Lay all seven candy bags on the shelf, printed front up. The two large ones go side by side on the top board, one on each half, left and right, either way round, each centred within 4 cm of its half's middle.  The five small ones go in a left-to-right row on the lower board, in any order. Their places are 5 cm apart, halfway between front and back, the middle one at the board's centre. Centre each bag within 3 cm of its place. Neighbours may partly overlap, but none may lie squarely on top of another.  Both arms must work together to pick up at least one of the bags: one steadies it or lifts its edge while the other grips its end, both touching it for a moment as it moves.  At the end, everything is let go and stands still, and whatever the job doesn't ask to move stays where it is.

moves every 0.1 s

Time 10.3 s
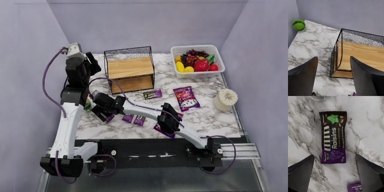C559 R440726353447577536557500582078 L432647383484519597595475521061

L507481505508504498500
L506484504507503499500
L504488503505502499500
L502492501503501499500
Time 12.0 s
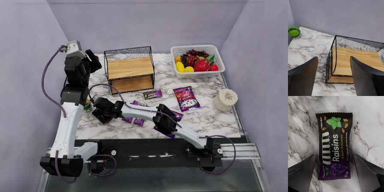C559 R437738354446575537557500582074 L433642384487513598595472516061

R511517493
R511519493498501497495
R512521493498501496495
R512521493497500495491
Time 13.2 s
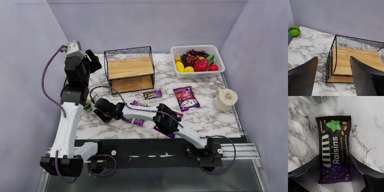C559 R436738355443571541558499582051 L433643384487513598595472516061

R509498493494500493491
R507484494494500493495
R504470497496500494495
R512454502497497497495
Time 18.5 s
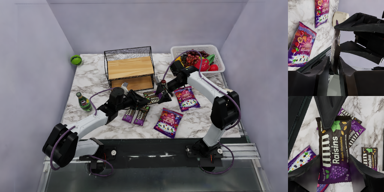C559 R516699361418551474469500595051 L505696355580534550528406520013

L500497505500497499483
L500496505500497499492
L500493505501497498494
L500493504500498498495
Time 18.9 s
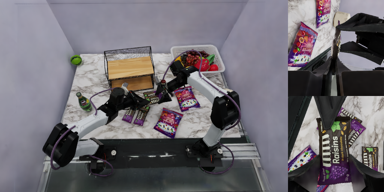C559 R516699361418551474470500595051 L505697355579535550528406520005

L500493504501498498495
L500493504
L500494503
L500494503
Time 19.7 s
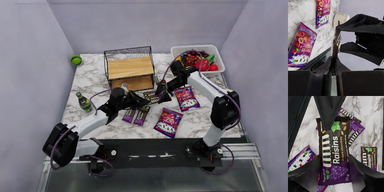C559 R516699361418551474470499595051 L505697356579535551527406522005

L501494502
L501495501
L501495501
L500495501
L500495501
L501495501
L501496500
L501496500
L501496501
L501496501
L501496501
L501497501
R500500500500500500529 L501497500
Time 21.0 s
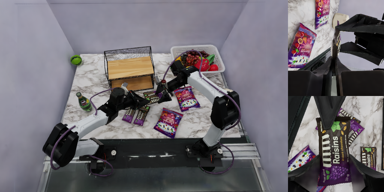C559 R516699361418551474470499595053 L505696356579534552527406521005

R501499500500500500529 L501497500
R511497504500500500523 L489496496
R520494507 L476504489496501503496
R536489513 L459523483493494506496
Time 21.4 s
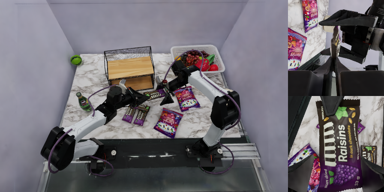C559 R519698362418551474469499595079 L503686358579524556520403513004

R549485518 L446543482490487508496
R534495522499504500500 L445568493487477510496
R512507522498508499500 L448584507483469511496
R485518519497512499492 L455584520482465510496
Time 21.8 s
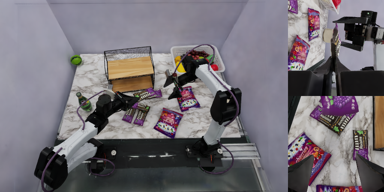C559 R529697371417551480476498597078 L489690357566522572516403515004

R467525522498515499492 L457578527484463509496
R459531526498519499464 L460565526488466507496
R456529533501523500469 L463557523491469506496
R455526540504527500460 L465552520492471506496
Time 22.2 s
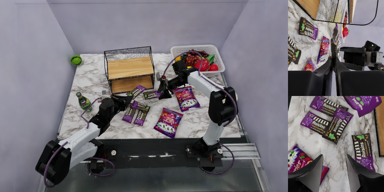C559 R518709372416552486487506599040 L479701366539528588511404526004

R455524545506529501469 L466549517493472505496
R460521550507529501475 L467544517493472505496
R466521553507529502490 L466542516494472505496
R478528549506525502500 L466540517494472505496
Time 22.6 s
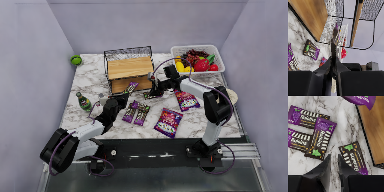C559 R506717381415552504507503600012 L472706374515528595503404528004

R488533541505521502500 L466536518495472505496
R494528530505515502500 L466532521496473505496
R496522523505511502500 L468526524498473504496
R497510518506508502500 L470521530500473503496
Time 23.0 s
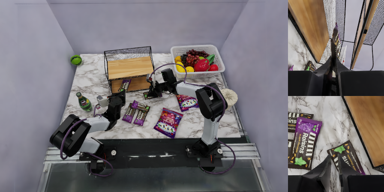C559 R505727386416552513517504598012 L466711382491526596496404526004

R497502515505506501500 L470521533501472502496
R498499513505505501500 L468523541502473503496
R499499511504505501500 L465524546502474503496
R499499511504505500500 L466530545499481504496
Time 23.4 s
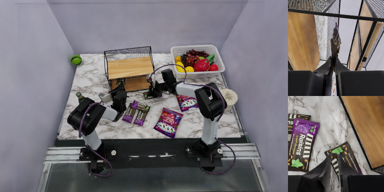C559 R504727387415551514518502598012 L460712397469519593488402516004

R500500510503505500500 L473536539495489504496
R500501508502505500500 L481547520489495503496
R500501505502503500500 L488558506483499502496
R500502502 L494561493478501501496
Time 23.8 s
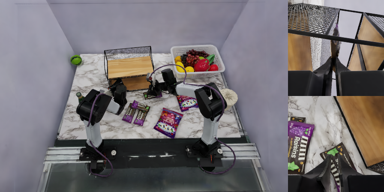C559 R505727389416550519522500598012 L456714407462516591482402510004

L493567488473502501496
L493570484470503503496
L492573481468503504496
L492570479469503506522
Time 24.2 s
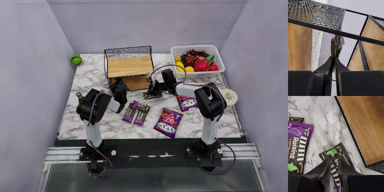C559 R504727390416550520522499597012 L457716409463522590474404513005

L492568478471504508522
L493563465473504509519
L494550455479502508500
L494545449481501508500
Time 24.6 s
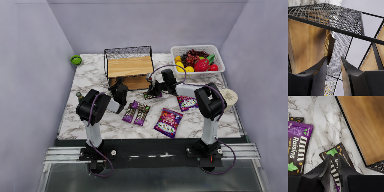C559 R504727390416550520522499597012 L457723405466531589475406524025

L495540447482501508500
L493535459484500508500
L488537468484499509500
L485540474484499510500
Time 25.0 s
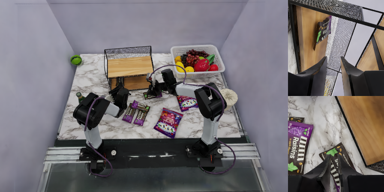C559 R504727390416550520522499597012 L460721399467532589474407524025

L485542475483500511500
L486542475483500511500
L486541475483500511500
L488538478485500510500
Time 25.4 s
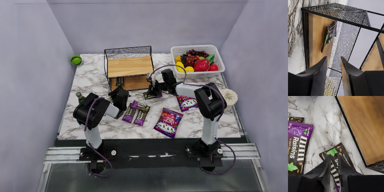C559 R504727390416550520522499597012 L458726396466535587476407529025

L491529484488500508500
L494519490491500506500
L497514494493500505500
L498510496495500504500
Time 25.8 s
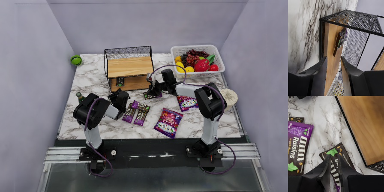C559 R504727390416550520522499597012 L456731393464541584480409536025

L499505498497501502500
L500502500
hold
hold
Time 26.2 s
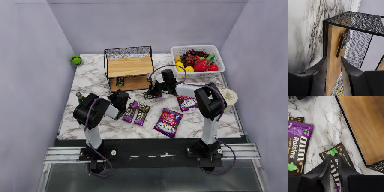C559 R504727389416550520522499597012 L456732393464542583482409538025

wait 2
L502499501
L502499501
L502499501
L502499501
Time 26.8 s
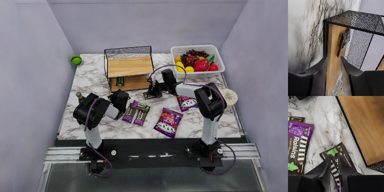C559 R504727389416550519522499598012 L456732393464542583482409538025

hold
hold
hold
R503497497500498500500 L503493498502504499500
R506495494500495501500 L506488495502509499500
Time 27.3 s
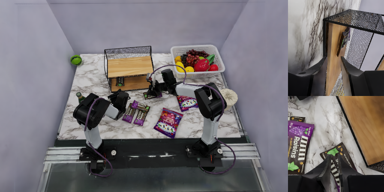C559 R504728389416550518521500598012 L456732392466542584483409539025

R510492492500493501500 L511478488503518498500
R514489492501491502500 L516466485505525497500
R518485494502491503506 L520454482508532495500
R521481496503491504506 L523450480509537495500
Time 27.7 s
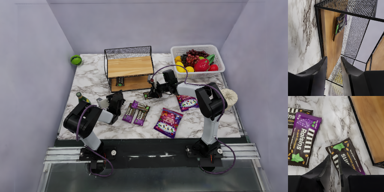C559 R507729386414551510513503599015 L460724387487540591488409539025

R520478498504491504525 L526452476510542497500
R518476498504491504521 L529455472510545498500
R515476500504491504532 L531460467509547499515
R512475503504491505519 L532464461508548499515
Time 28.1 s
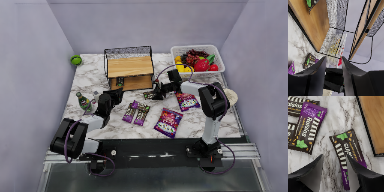C559 R513728384413550503506504600048 L464708381522529593496405530035

R509471509505492505529 L532466456507549499523
R507471512506492506517 L532466453507550499513
R506475512505493505516 L531464451507550499518
R505481511503493505506 L530456451509551497510
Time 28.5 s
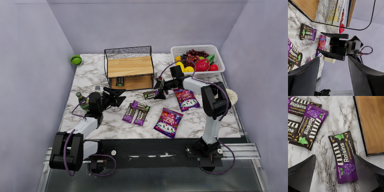C559 R515722386411546499499500600073 L470700371558523578506403525058

R505487511501493504500 L527450451511549496507
R504492511500493503500 L523450450511547496500
R504500508500495503500 L518457453510542496500
R503507505500496503500 L513462457509537496500
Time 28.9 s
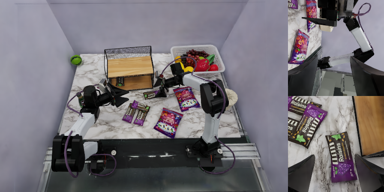C559 R516722388411545494493500600075 L477688360585514550509401513061

R502511503501498502500 L508470465507528497500
R502514504 L504477473505522498500
R502509505 L501484483503514498500
R502505505 L500488490503509499500
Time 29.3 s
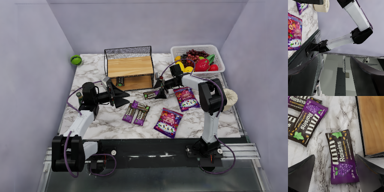C559 R516726388411544492492501600075 L479683353594511533509401507061

R502501505 L498491495502505499500
R502499504 L498491497502503499500
R503499504 L498491499
R503499503 L498491500
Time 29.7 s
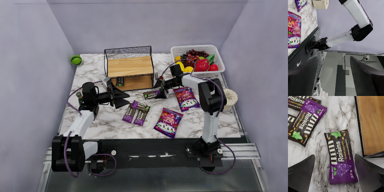C559 R516726389410544493492500600075 L479682352595510531508401506061

R502500502 L498492500
L499494500
L499497500
hold
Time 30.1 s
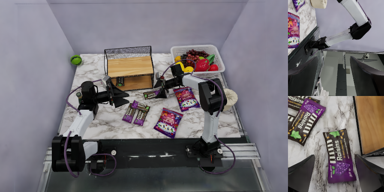C559 R516726389410543493492499600075 L478681352595509530508400504061

hold
hold
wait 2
R504498497496504500500 L506508499498498502500
R509497495493508499500 L511514498497496504500
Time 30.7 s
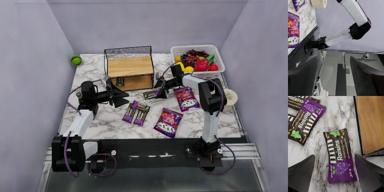C559 R517728388410543493493501600075 L478681352595509530508400505061

R516492492487516498500 L521529496496491508500
R522483493483523497500 L529541493495487511500
R523472500481530496500 L532553492493483514500
R521469508480534494500 L529559496492480515500
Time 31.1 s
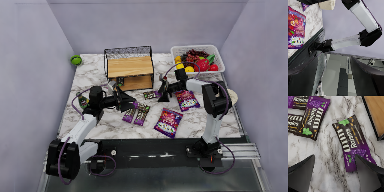C559 R522727383411545500510520597075 L488689348592518535516402509061

R517473513478537493500 L522554501493480515500
R515480513475538492500 L515548504494480513500
R514484513474539492500 L508537506495482510500
R513485515473540492500 L504529506496485508500
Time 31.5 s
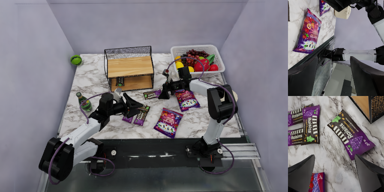C559 R526723384416552514539540583075 L494700347584531544526405517061

R512484515474540492500 L500520506498489505500
R511484514474541492500 L498515504499492503500
R510481514474541492500 L497514501499494502500
R508477517475541492500 L498513499498496501500
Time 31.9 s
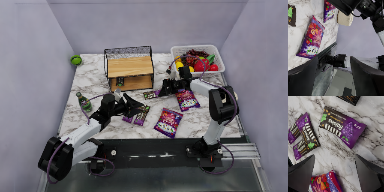C559 R529724385427564524566555551075 L494702349580534549528406520061

R505473518477541493500 L499511497
R505474516477541493500 L500509497
R506478513477540492500 L500507497
R507480511477540492500 L500502499
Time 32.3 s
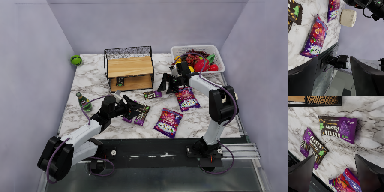C559 R530720388440575529580559513075 L494705348579536550529407523061

R507482511479537492500
R507487509479535492500 L501497501
R507492507480532492500 L501498500
R507495506481530492500
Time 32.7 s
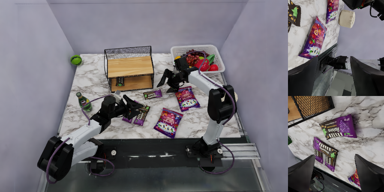C559 R530716389451583528581555479075 L494704348579535551528406521061

R506495505483528493500
R506493505485527493500
R505492506487525493500
R505492506488524492500
